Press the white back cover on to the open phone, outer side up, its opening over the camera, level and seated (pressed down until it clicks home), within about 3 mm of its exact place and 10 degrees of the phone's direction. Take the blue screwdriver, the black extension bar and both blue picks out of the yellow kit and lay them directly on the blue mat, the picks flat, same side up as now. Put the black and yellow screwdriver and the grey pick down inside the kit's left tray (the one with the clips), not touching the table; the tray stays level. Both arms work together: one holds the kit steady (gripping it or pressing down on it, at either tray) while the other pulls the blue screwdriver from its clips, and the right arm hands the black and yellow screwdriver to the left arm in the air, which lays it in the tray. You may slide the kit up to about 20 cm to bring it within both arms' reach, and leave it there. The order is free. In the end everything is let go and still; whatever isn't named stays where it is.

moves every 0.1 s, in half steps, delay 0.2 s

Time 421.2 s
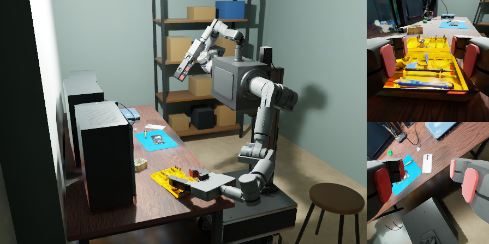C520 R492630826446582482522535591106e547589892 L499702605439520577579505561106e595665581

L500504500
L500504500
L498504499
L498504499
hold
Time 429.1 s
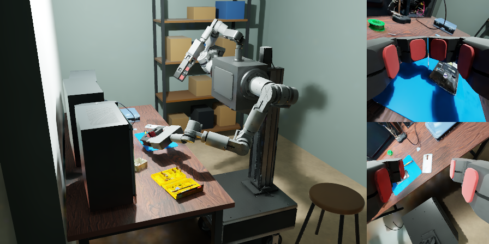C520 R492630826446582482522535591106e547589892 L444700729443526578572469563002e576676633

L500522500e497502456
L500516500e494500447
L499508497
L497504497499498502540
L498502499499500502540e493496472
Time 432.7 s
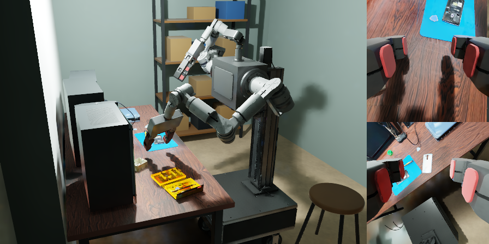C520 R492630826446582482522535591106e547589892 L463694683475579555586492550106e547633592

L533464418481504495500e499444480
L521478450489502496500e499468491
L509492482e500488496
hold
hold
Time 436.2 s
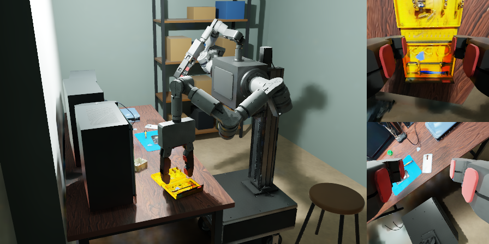C520 R492630826446582482522535591106e547589892 L494702604500600501587499550106e550622581

L500504500e495518513
L502506501
L500506500
L500504500
L500504500
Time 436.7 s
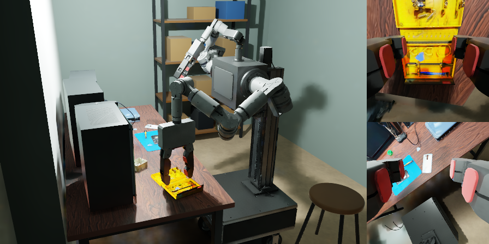C520 R492630826446582482522535591106e547589892 L494704604500600501587499550106e550625583

L500506500
L500506500e496512511
L500504500e495514513
L500504500
L500504500
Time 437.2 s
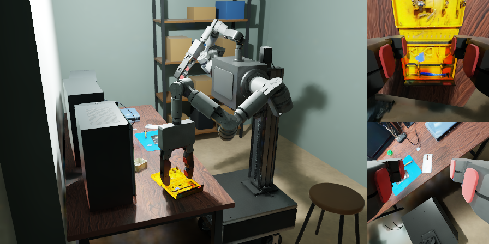C520 R492630826446582482522535591106e547589892 L494705604500600501587500550106e550626583

L500504500
L500504500
L500504500
L500500500
hold
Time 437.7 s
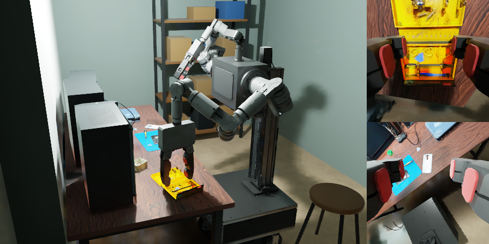C520 R492630826446582482522535591106e547589892 L494705604500600501587500550106e550628584

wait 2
L500504500
L500504500
L498504512500492500500
L495504524500486500500
L496502518500488500500
L500500500500500500500
L500500500500500500500
L502504505500492500500
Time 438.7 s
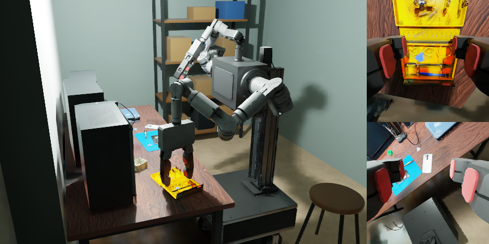C520 R492630826446582482522535591106e547589892 L494705604500600500586500551106e550628585

L502500494
L501500496
hold
hold
L500478500
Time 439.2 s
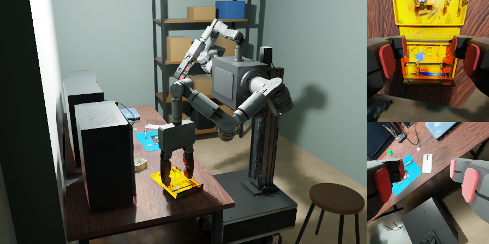C520 R492630826446582482522535591106e547589892 L494705604500600501585500553106e550628584

L500454500
L500446500
L500446500
L500470500
L500492500
hold
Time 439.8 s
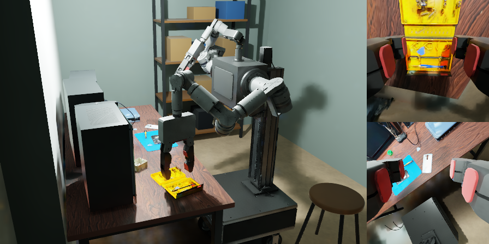C520 R492630826446582482522535591106e547589892 L494696604500600500585500552106e548622585

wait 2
Le497498503
L500500500498496499500e497498501
L501500498498492499500e497496501
L503498497498490499500e500500500
L504498495496486500500e500500500
L507500494496482500500e501500498
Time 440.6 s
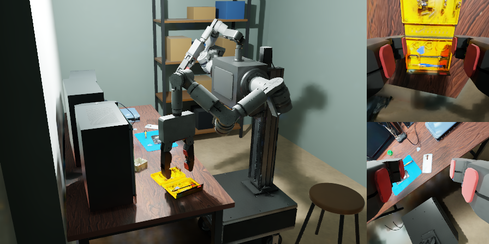C520 R492630826446582482522535591106e547589892 L495694603501600500583500555106e548621585

L507500494496478500500e501502496
L507498494495476502500e501502498
L509498493493474502500e501502496
L510500491493472502500e501500498
L510500491492470504500e503502497
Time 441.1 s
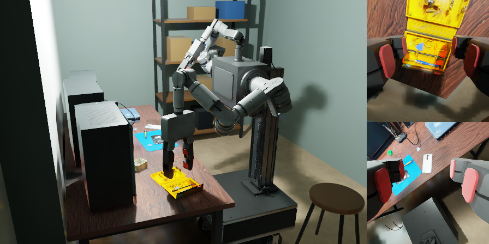C520 R492630826446582482522535591106e547589892 L496694603500600496572503570106e548621585

L510498491492468504500e503502497
L512498492494466504500e501502498
L512500492493464506500e503504497
L512500490491464507500e501502496
L512498490491462507500e501500498
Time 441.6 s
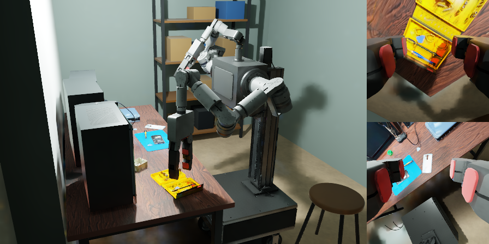C520 R492630826446582482522535591106e547589892 L498693600499599489548510587106e548621584

L514498490493462508500e501502498
L514500490493462508500e501502496
L514500490493462508500e501500498
L514498490492462510500e501502498
L514498490493460512500e503502497
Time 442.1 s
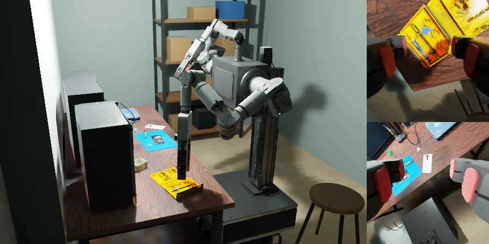C520 R492630826446582482522535591106e547589892 L502693598497598481514519597106e549622583

L514500490493462512500e503502497
L514500490494464511500e501502498
L514498490494462511500e501502498
L514498492495464513500e501502498
L514498492495466513500e503504497
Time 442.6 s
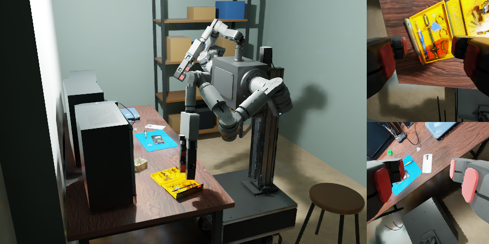C520 R492630826446582482522535591106e547589892 L506693595495596474477524594106e550623582

L514500492495466513500e501502498
L513500494495468513500e501502496
L511498493496470511500e501502498
L511498493498472512500e503502499
L511500493498474512500e504504495
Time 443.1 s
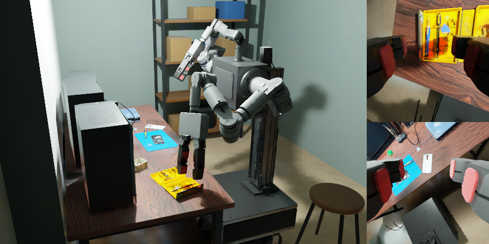C520 R492630826446582482522535591106e547589892 L509692593493594468446523581106e550623582

L511500493498476512500e503502497
L508498495498478510500e501502498
L508498496498482510500e500500500
L508500496497484507500e500500500
L506500496498486506500e500500500
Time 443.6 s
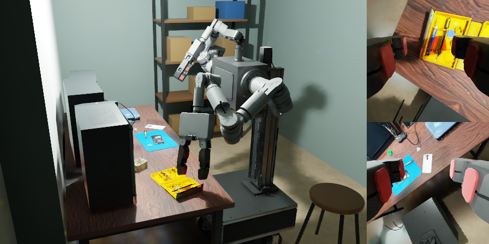C520 R492630826446582482522535591106e547589892 L512692592491593465429519568106e551624581

L503500497500490506500e500500500
L503500499500492504500e500500500
Le499500502
Le497500501
hold
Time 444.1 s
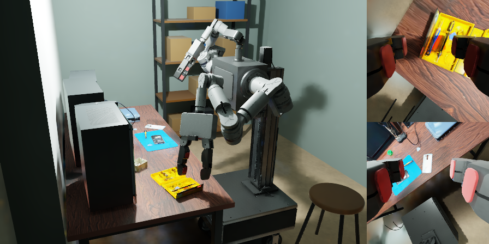C520 R492630826446582482522535591106e547589892 L513692591490592463421515559106e551624581

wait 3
R502502490497500497500e496500500
R500512460486500486500e482502502
R500524421472502472500e465508502
R501530387458506457500e452512503
R501530366450512445500e444522502
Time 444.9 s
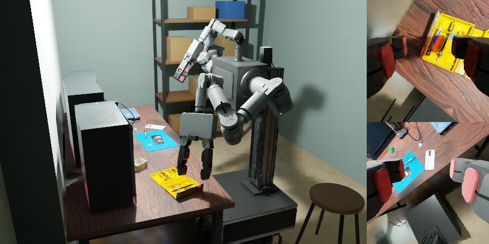C520 R492632820452584476525539589106e544590893 L514692591490592463420515559106e551624581

R496532356445520437500e442532502
R484534353444528428500e444544501
R469542365448538423500e451550499
R455558381453546419500e464558499
R445578401462552420500e477562500
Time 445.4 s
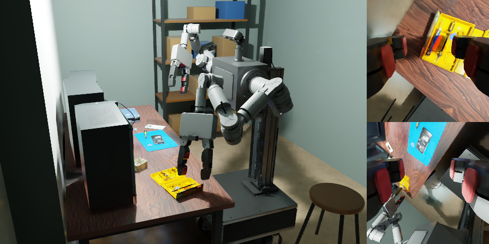C520 R490640784492579439566550556106e531598893 L514692591490592463420515559106e551624581

R444604426470554420500e492564499
R450618451477552430500e506558500
R466628472487548438500e513556500
R477618487494542449500e518540503
R489594496495530462500e516526502
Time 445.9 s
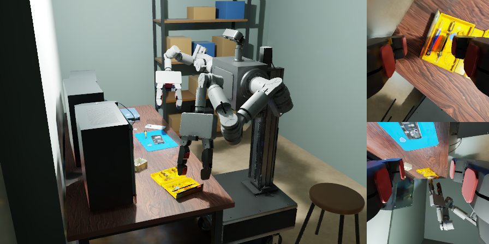C520 R476666763505557418600498505106e527612893 L514692591490592463420515559106e551624581

R498560499498516478500e510514502
R496518499498506493500e504504500
hold
hold
hold
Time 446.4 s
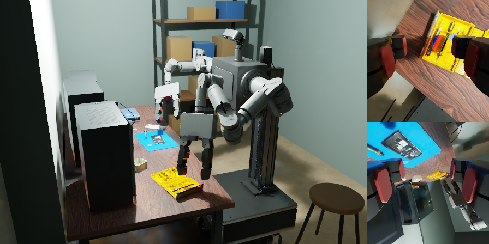C520 R474683763503553415596474487106e529618893 L514692591490592463420515559106e551624581

hold
R503500499e501488503
R511496498499500497500e503482503
R518490498498500495500e503474503
R532484495495498492500e503468503
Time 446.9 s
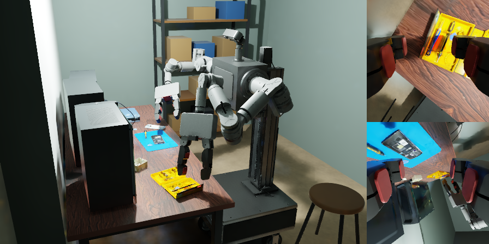C520 R474683763503553415596474486106e529618894 L514692591490592463420515559106e551624581

R540478491493496489500e501462503
R545474487492496486500e497454501
R551470485492498482500e496444500
R550460480490500481500e492444499
R547458477491500479500e485438494
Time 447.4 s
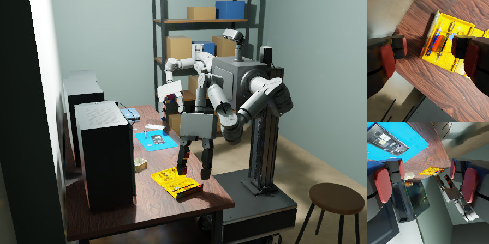C520 R484677760510547412593464491106e528607894 L514692591490592463420515559106e551624581

R539452470489500479500e473434488
R535452464489502477500e465434480
R532454459489504472500e456436475
R519456454488506474500e448442468
R511462448491508473500e439448462
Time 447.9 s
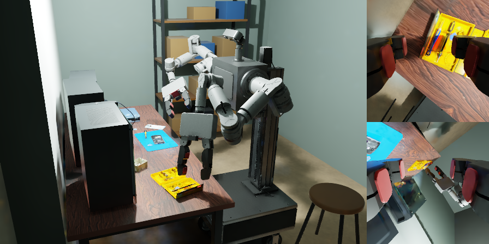C520 R495665752518536408584446496106e522591891 L514692591490592463420515559106e551624581

R504470444492510469500e433456456
R496480441494510470500e426468451
R491492439496512471500e426480447
R489506438497514467500e423492444
R487518438499514468500e425504442
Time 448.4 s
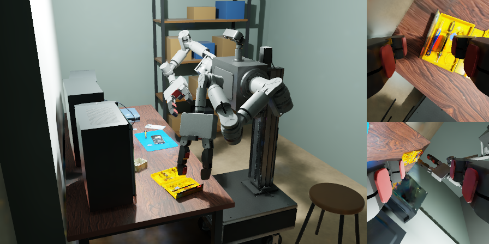C520 R497656737519522404567426496106e505581880 L514692591490592463420515559106e551624581

R488528440503514469500e430514442
R491542443505512470500e434520441
R496552447505512470500e437532440
R503558452507512470500e446538446
R507562458509512471500e454538451
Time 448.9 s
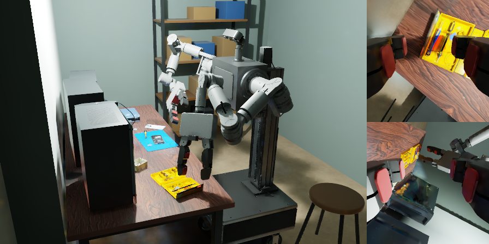C520 R495661720513517402542410490106e486584865 L514692591490592463420515559106e551624581

R511560464510510474500e462538454
R513558471510508478500e470536461
R515554476509506482500e476534466
R515546482508506484500e483530472
R512536490507504488500e488520481
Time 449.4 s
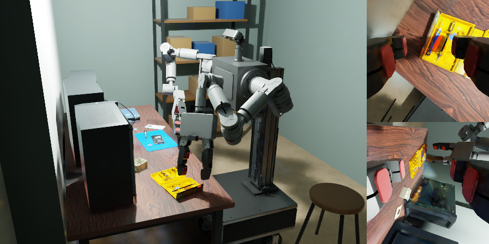C520 R497675709508520402520404482106e476594854 L514692591490592463420515559106e551624581

R507522498504502495500e493508489
R504512501e496500494
R500508504
R500506504
R500506504
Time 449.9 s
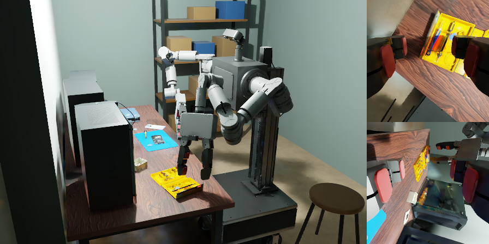C520 R499680706507522403512403479106e473599850 L514692591490592463420515559106e551624581

R500506504
R501504503
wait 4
R496500492499500497500e496502492
R491500471498502493500e491516479
R487498444495508485500e485534467
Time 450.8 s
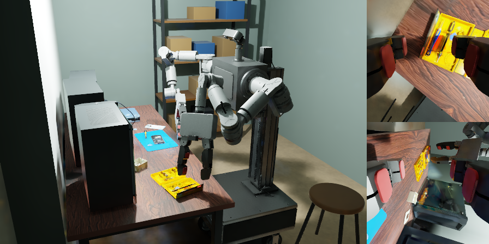C520 R498680706507522403513403479106e473599850 L514692591490592463420515559106e551624581

R484496417492512476500e480558450
R480494392490514469500e481574435
R479492373489518460500e487592425
R481492361487522450500e499608416
R482492359486526441500e516620412
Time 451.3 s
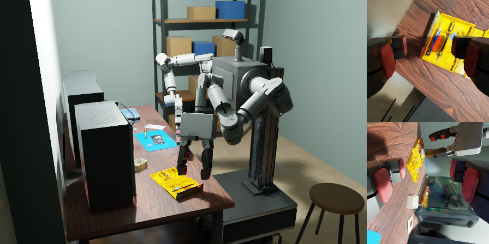C520 R494679686501515401491402485106e470613837 L514692591490592463420515559106e551624581

R481498361486528433500e533624410
R484504366487530425500e551624410
R483522380489532419500e569622412
R489538398491532416500e583610420
R496548413493530416500e589594426
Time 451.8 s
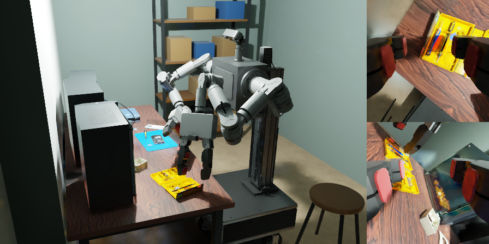C520 R488679649482508402435424506106e477643814 L514692591490592463420515559106e551624581

R504562433495526421500e591576440
R511562448497522428500e585558450
R518560462497518439500e575544460
R518546475498514454500e556528470
R512524485499508474500e533514480
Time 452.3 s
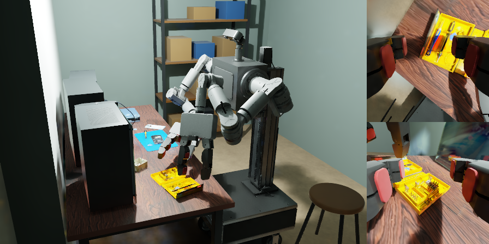C520 R487693630468522408406484529106e498665797 L514692591490592463420515559106e551624581

R507510494500502489500e514506492
hold
hold
hold
hold
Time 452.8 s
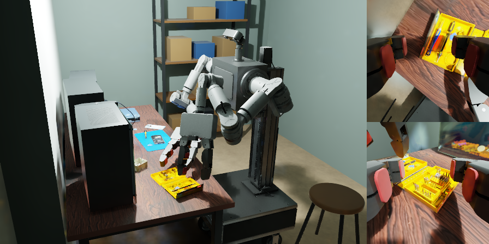C520 R489698627468527409406501534106e505668794 L514692591490592463420515559106e551624581

R497502501
R497504501
R500504500
R499506502
R499504502
R499504502
R499504502
R499504502
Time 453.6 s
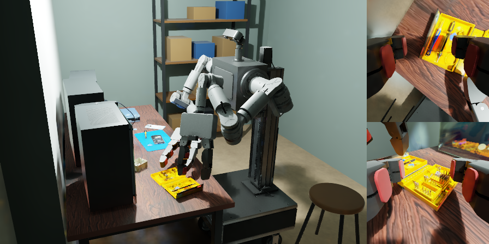C520 R489699628468527409406501534106e505669794 L514692591490592463420515559106e551624581

R497506501500502500500
hold
R500504500
hold
R500504500
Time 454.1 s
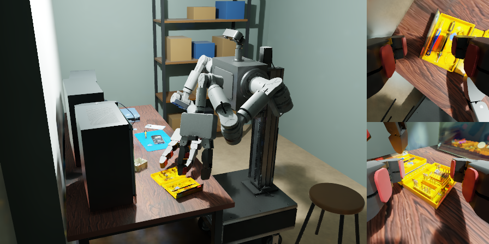C520 R489701628467527410406501534106e506669794 L514692591490592463420515559106e551624581

R500504500
R500506500
R500506500
R500504500
hold
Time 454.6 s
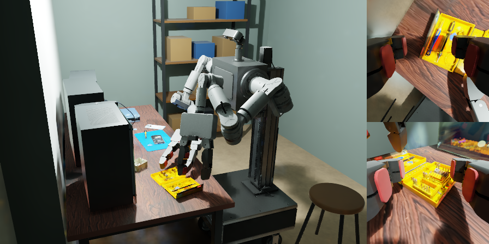C520 R489702628467527410406501534106e507670795 L514692591490592463420515559106e551624581

R500504500
R500506500
R500504500
R500504500
R501506498
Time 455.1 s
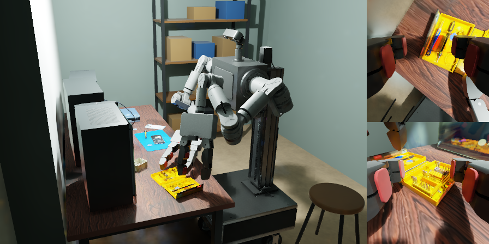C520 R489703628467527410406501534106e507670795 L514692591490592463420515559106e551624581

R500506500
R500504500
hold
R500502500
R500504500
